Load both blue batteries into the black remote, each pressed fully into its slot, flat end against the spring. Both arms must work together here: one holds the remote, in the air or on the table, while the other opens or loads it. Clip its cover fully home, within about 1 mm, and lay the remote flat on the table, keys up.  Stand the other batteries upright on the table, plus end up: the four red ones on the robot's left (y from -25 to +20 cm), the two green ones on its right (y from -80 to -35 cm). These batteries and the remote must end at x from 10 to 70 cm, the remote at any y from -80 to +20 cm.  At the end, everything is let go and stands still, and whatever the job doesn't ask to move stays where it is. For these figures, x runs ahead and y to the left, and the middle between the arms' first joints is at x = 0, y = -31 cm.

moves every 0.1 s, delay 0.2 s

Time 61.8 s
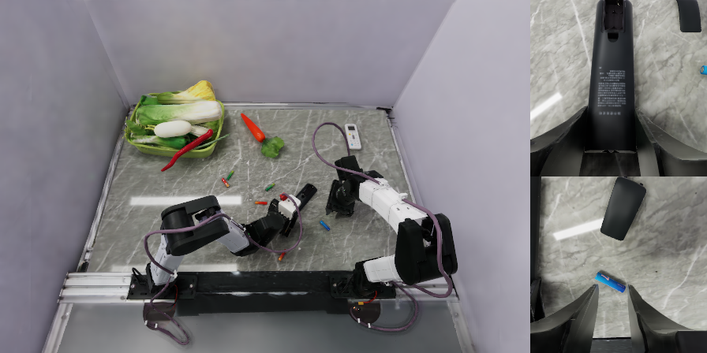C559 R568730355493596526597513478034 L534737358558534574579500438047

R492492497515473504500 L500502499
R492492498516473503500 L500502499
R492492498516473503500 L499502500
R491493498517473502500 L499502499
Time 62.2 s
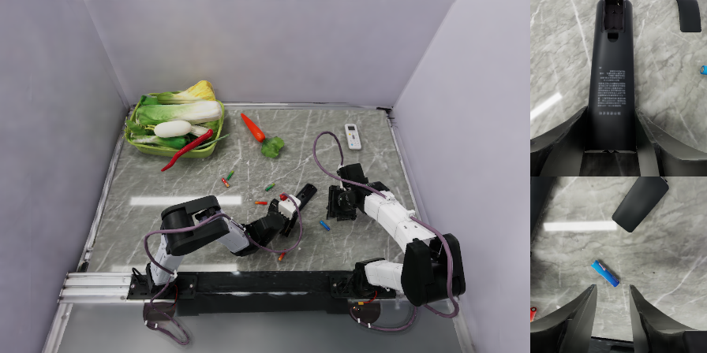C559 R568729352485593533599516500036 L534737358558534574579500438047

R491492498517473502500 L499502499
R491492498518473501500 L500502499
R490492498518473501500 L499502499
R490492498518473501500 L499502499
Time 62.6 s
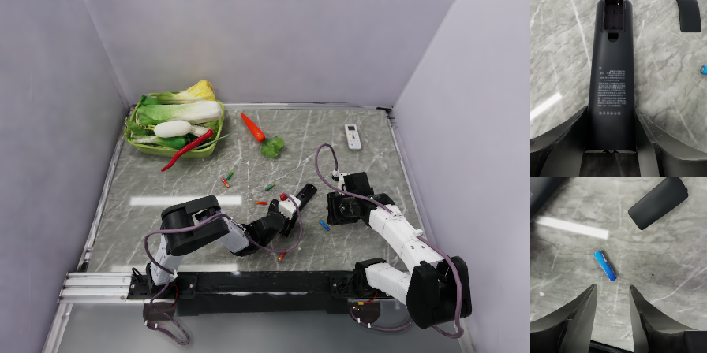C559 R567728349476588540596515525036 L534737358558534574579500438047

R489492498519473501500 L499502500
R489493499520473500500 L499502500
R489494499520474500500 L499502499
R490498501516480501500 L500502499
